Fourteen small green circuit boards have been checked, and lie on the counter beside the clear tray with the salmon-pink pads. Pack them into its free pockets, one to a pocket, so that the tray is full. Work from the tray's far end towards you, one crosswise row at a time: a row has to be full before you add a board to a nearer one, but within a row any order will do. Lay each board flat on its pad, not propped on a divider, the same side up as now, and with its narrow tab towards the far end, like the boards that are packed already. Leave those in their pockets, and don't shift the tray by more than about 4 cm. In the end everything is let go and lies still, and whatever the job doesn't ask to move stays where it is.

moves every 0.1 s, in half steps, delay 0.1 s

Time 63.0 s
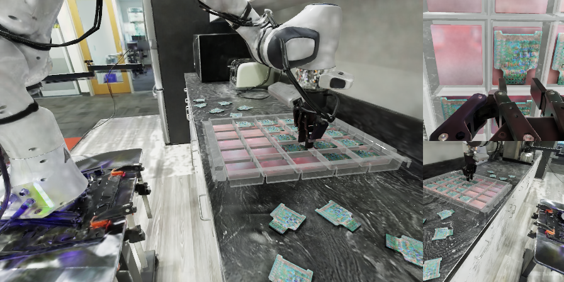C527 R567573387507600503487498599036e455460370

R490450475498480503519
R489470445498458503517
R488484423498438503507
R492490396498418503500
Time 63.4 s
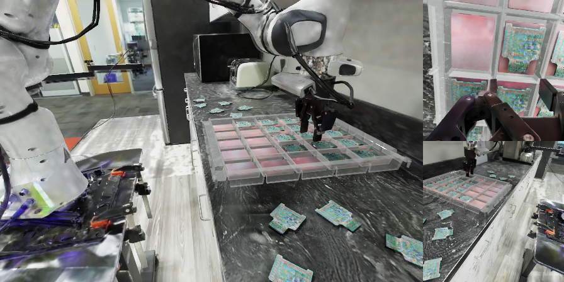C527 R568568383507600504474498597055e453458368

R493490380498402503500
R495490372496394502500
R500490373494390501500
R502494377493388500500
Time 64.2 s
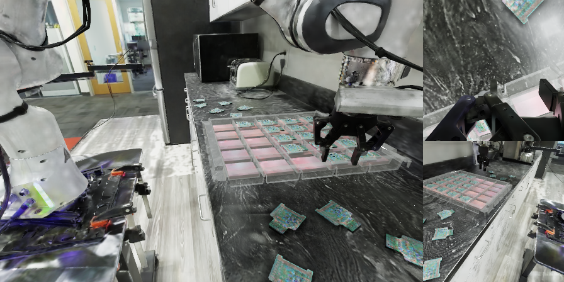C527 R568567346501600506403499523055e454461349

R514504377496386499500
R515506376496388499500
R514508377496388499500
R514520387496396499500
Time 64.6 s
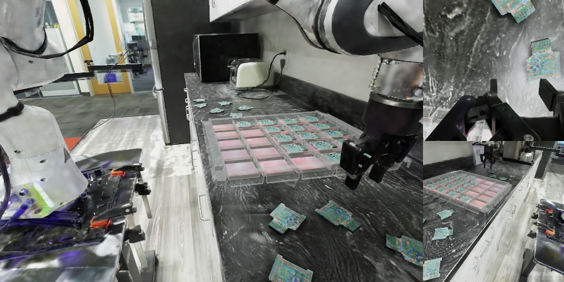C527 R569567327499600505406501465055e456466340

R515530397496404499500
R515540423497426501500
R513544444497442501500
R510532471497466501500
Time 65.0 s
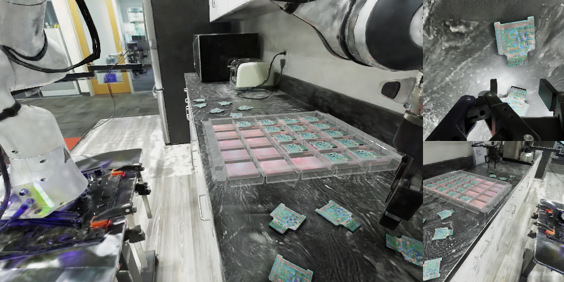C527 R570571311498600504432502427055e457473333

R509518487496480502500
R505506496496490502500
R503498499496494502500
hold
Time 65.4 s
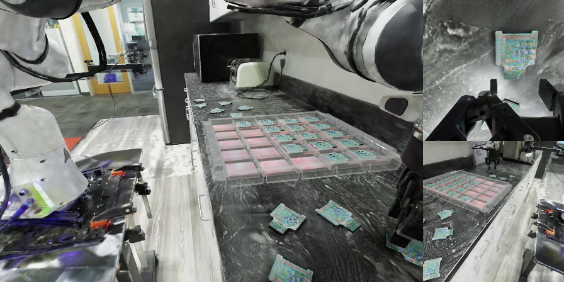C527 R571574309498600505440503420055e459477331

hold
hold
hold
hold
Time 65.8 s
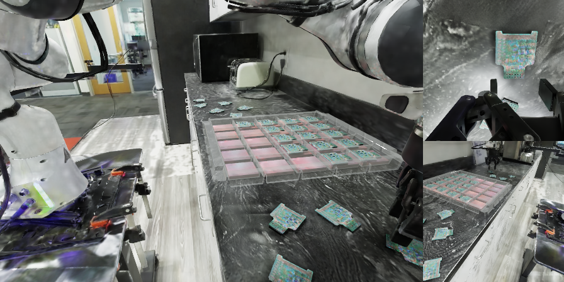C527 R571574308497600503442501419055e459478331

hold
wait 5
R503520499
R506542499
R506550499
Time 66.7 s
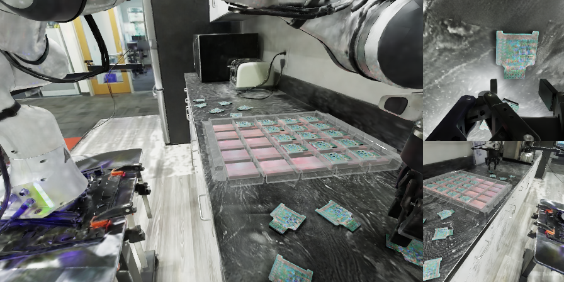C527 R571575309497600503442501419055e459478331

R507550497
R509534497
R511518495e498512484
R508508496496502495500e494504484
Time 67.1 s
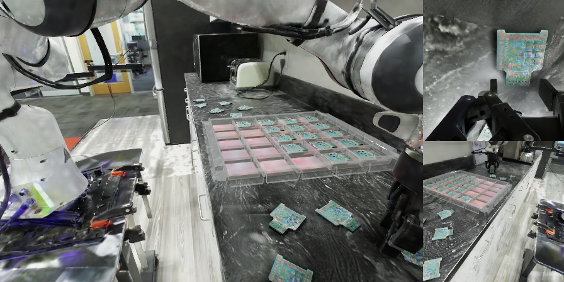C527 R570581309495600503442500418055e460482331

R507502500499502494500
R504502501502504494500
R504502501503504495500
R503504502
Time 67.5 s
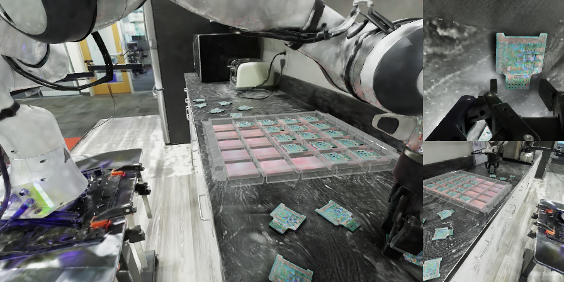C527 R571582309495600502442499419055e460483330

R503504502
R503504502
R502504501e492502480
R499502502499500497460e492502480
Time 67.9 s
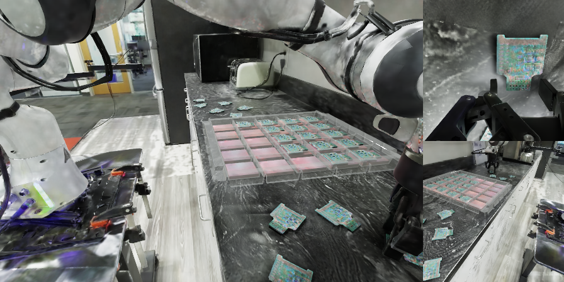C527 R571582309497600502441500419055e460483329

R499502502501500498460
R497500501500500500460
R497502501500500500460
R498504503499500502467
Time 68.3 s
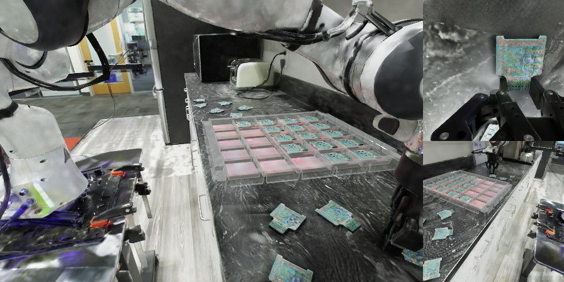C527 R572582308498600503441501419031e459483327

R498504503499500502471
R498476503499500502471
R498450503499500502471
R497428512499510502490e487470498
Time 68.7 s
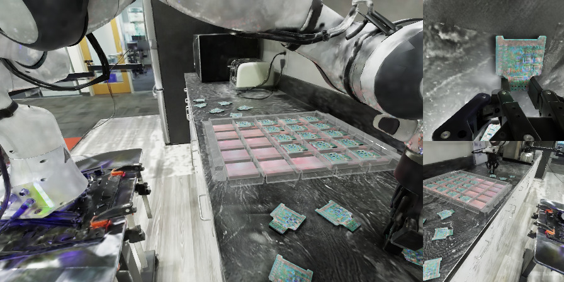C527 R572581309498600503441501419029e459482327

R493410517498520503490e483458503
R488416533499542504490
R483430548498560506490
R478456569498582506490
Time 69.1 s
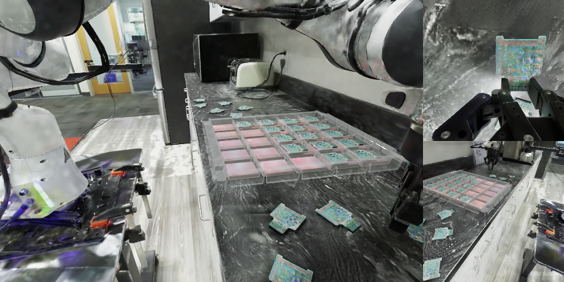C527 R574572312500600504430503428029e457479327

R473472588500598507490
R475482596499606504490
R477484593499610504490
R477484590498612503490
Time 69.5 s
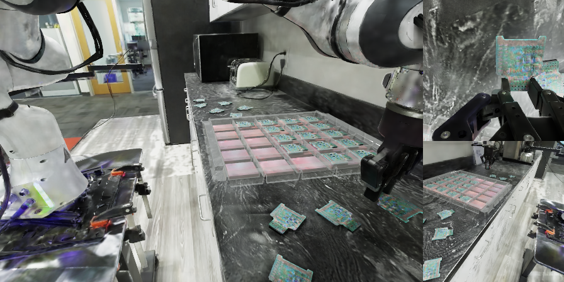C527 R573569326500600506405502469029e456473331

R477482586498614503490
R478480584496614502490
R479480582496614502490
R481478583496614502490
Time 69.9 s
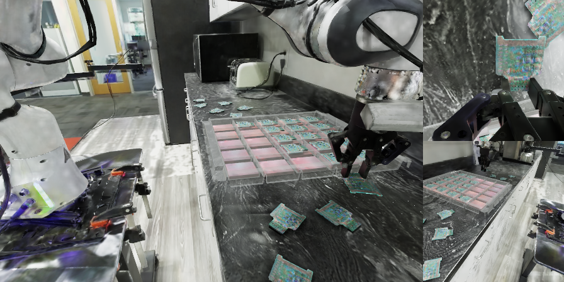C527 R572570343502600505406500534029e456467339

R481478583496616502490
R483480584497616501490
R484480586497614501490
R485488577497606501490
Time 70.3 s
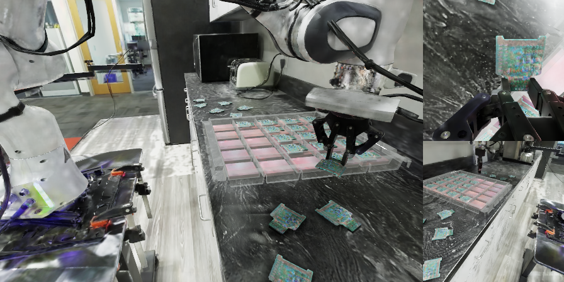C527 R571570356503600504436499577029e456464347

R487494571497596501490
R489502550497576501490
R491506535498558499490
R493500514498536499490
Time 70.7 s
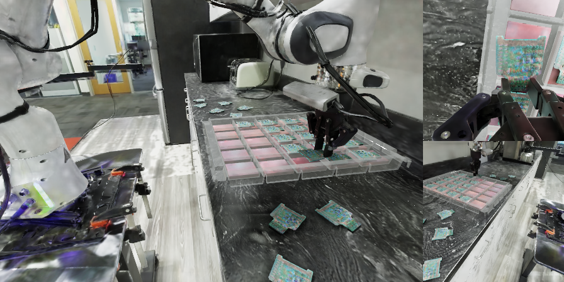C527 R570572368504600501477500597029e456462354

R496492502498520499490
R498486496498508499490
R499482494
R499482497
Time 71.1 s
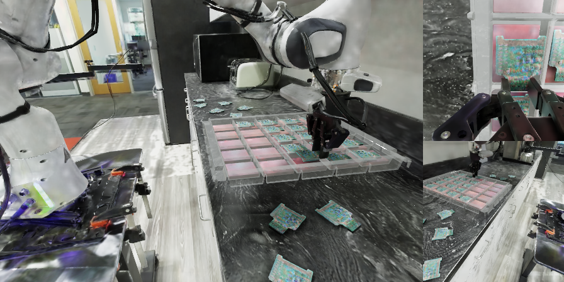C527 R569574369504600500488500599029e456462356

R498482499
R497482501
R496486502
R494492501
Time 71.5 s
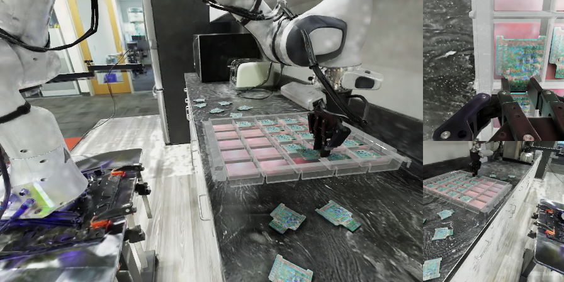C527 R570573369505600500489500599029e456462356

R494498498
R495502497
R497502498
hold
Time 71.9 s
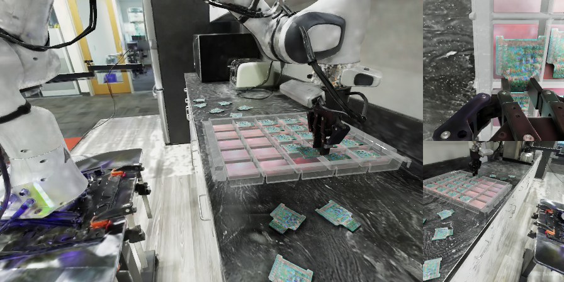C527 R569572369505600500489501599029e455461357

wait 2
R497518501499500502490
R494534498496500502490
R494542498
R498544499
R507534500
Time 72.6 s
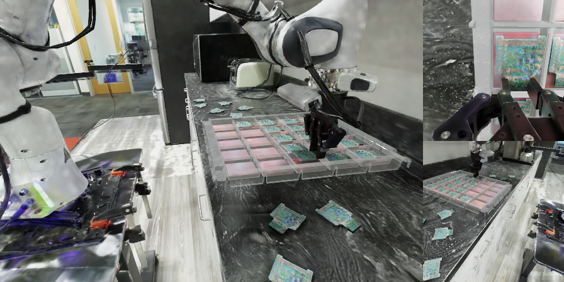C527 R566575369502600499489501599029e456461357

R514524500
R517516499
R517512499
R517512499
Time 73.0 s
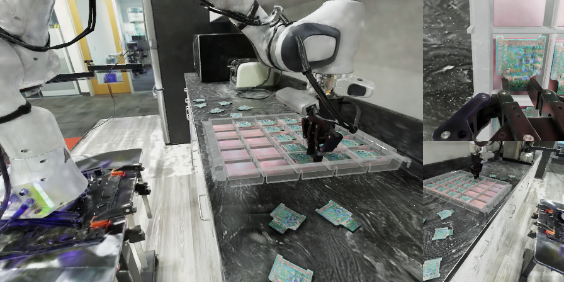C527 R566577369502600499489501599029e456461357

R517512499
R516512498
R513510499
R510506499497502501514
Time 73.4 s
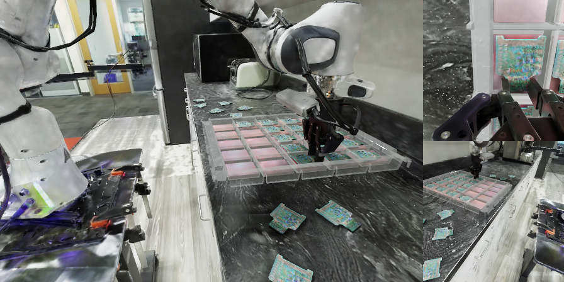C527 R567578369504600499488502599029e456462357

R507500500499502502507
R507496500500502500507
R503496499
R495476497
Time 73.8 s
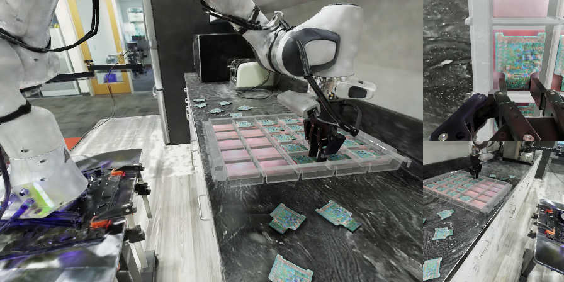C527 R568578369505600498489502599036e457463357

R489456498
R491442499
R493432500
R486438515501488503519
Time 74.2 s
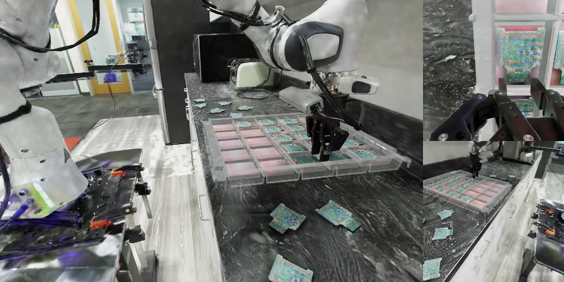C527 R569575369505600498490503599036e457462358

R479450529502478504519
R466468559501452506517
R458480578501430506507
R449488603499408504500
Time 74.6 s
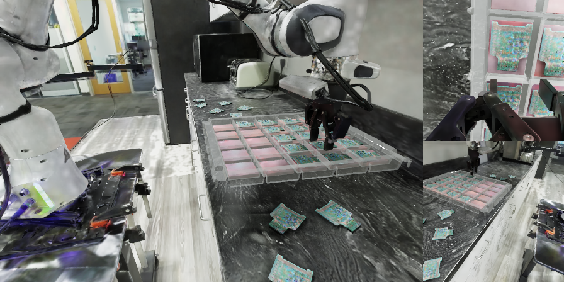C527 R569569375505600498474503596055e455460359

R440490616499392504500
R435488625499384504500
R435486625499380504500
R434486622498378503500
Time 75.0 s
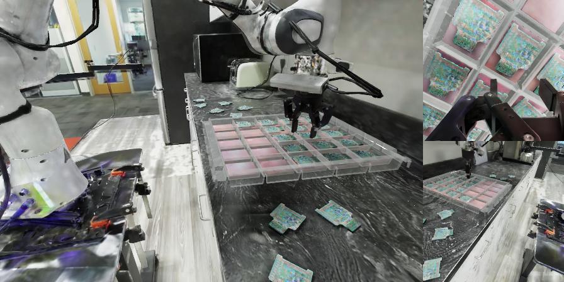C527 R564569395504600501428502569055e455459361

R436486619499376502500
R436488619499376502500
R439488618498376503500
R442492620498376503500
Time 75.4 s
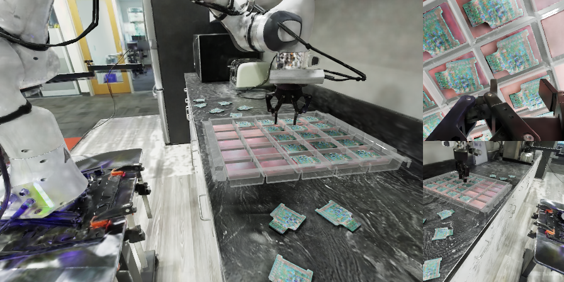C527 R556568415503600501401502515055e454459365

R447494623499376502500
R451498626501376503500
R457498627501378503500
R461498628501378503500
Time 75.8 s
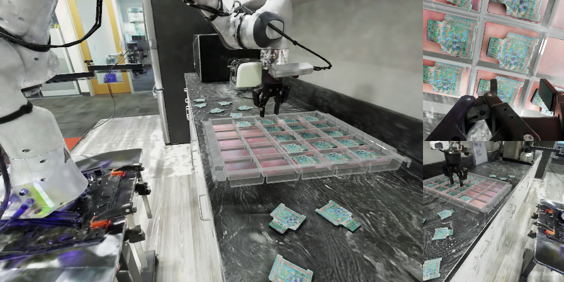C527 R549567432502600501407502462055e455460368

R465498630501378503500
R464498632502378504500
R465498633502376504500
R467496634502376504500e516550563
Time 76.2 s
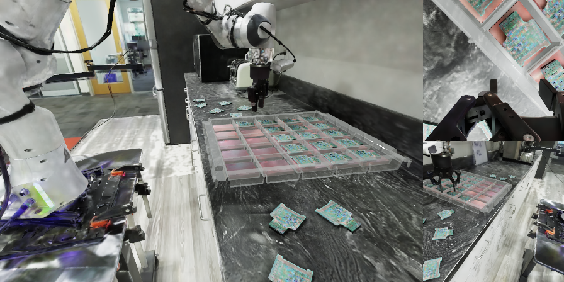C527 R542568454501600500452500412055e457466376

R467496634502378504500e513554568
R466498636502378504500
R465500637501378503500
R470512626502386504500
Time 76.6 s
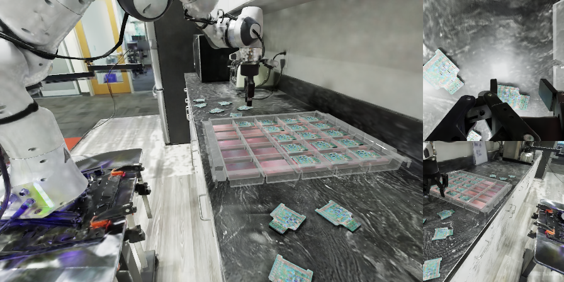C527 R536568474501600499511499401055e458473386

R474522617502394504500
R482532589504416505500
R489538567504436505500
R496526538506460506500
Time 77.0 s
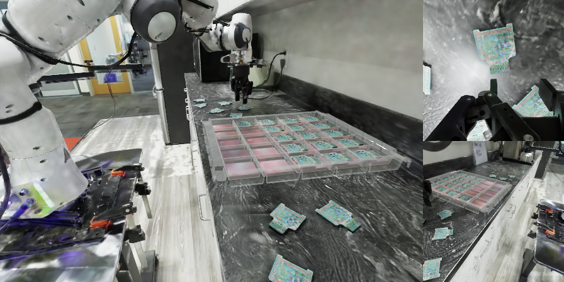C527 R532573489502600498553497415055e459481396

R501510520506476506500
R502494508506486506500
R501486506504490505500
R497484505504490505500
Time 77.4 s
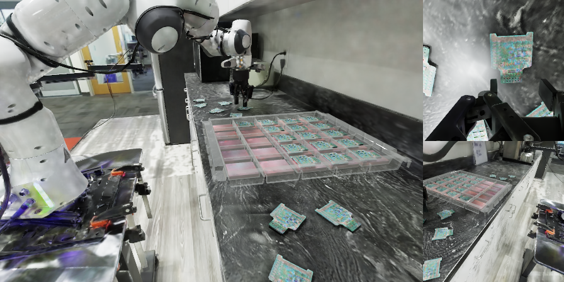C527 R533576491502600499559498419055e459486398

R493486507504490505500
R492492504502494504500
R493496503
R496500499
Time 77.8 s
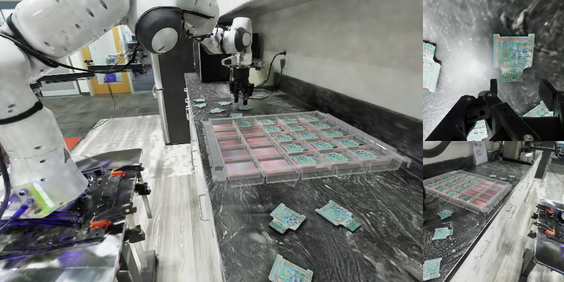C527 R532574492501600500562499421055e459486398

hold
hold
hold
hold
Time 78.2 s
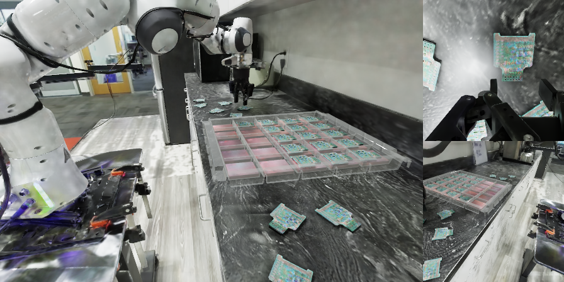C527 R532574491500600500562500421055e459486398

hold
hold
hold
hold
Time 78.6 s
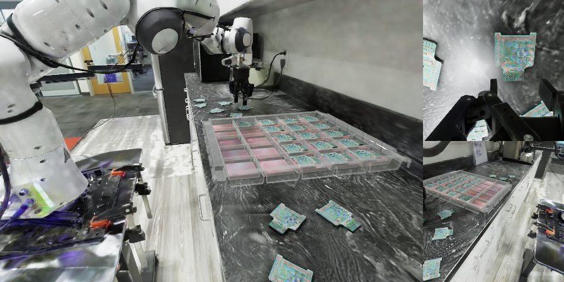C527 R532574492500600500562500421055e459487398

hold
R502520501
R502540504
R502548504
R505550503
R509536504e508530498
R512522503e509524494
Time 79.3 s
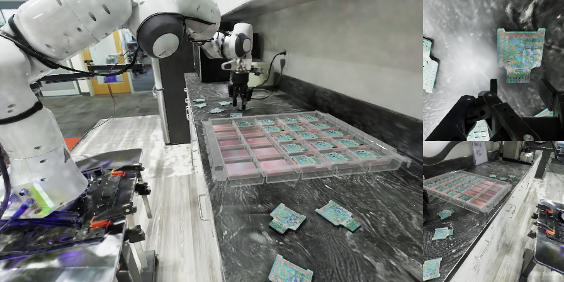C527 R530580491497600500562501421055e460489398

R512512503
R511508502
R510506499
R507506500
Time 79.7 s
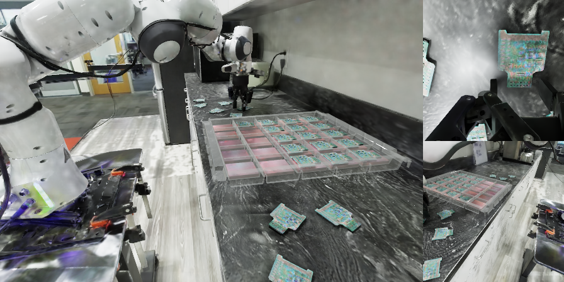C527 R531582491498600500563502422055e461490398

R506506502
R506506502e508516491
R507506500e508518491
R507506500
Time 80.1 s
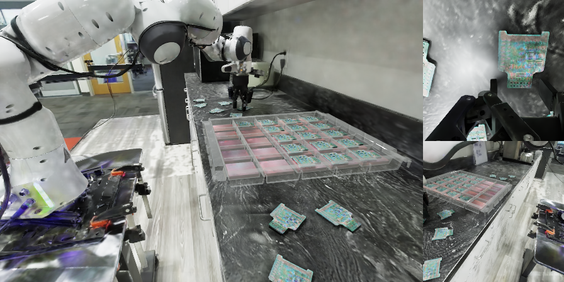C527 R531581492499600500563501423055e461491397

R504506498499504497460
R502504497498502499460
R500500500500500500460
R497502501500500500460
